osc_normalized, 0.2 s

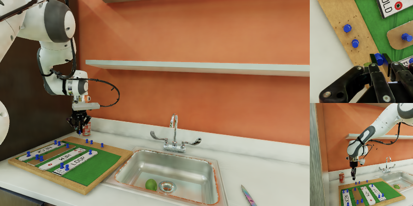R 608 286 210, -1 2 -100, -89 45 1, 12. Camera -78 -368 532, 95 28 -16, 29 -96 5

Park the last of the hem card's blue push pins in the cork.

[0.057, 0.032, -0.077, 0.000, 0.000, 0.000, 0.99]
